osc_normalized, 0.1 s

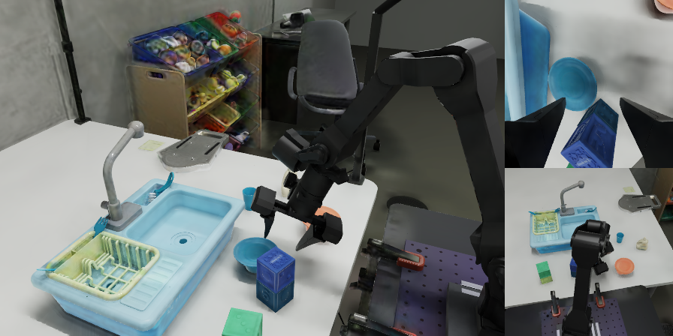R 377 -117 92, 35 9 -93, -90 -25 -36, 68. Camera 174 500 637, 35 -79 -50, -92 -40 0

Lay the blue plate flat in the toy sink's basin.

[-0.003, 0.004, -0.001, 0.000, 0.000, 0.000, -0.57]
